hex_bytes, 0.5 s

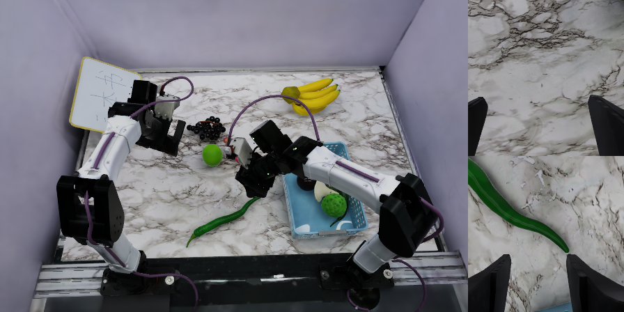R 53 847 378, -56 82 7, 31 13 94, 49. L -213 832 498, 15 92 36, 94 -2 -33, 89. Camera 964, 0 87 49, 100 0 0

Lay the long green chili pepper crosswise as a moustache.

8ED61B9FA8FC61E46276C71E57E6B58DD860617000
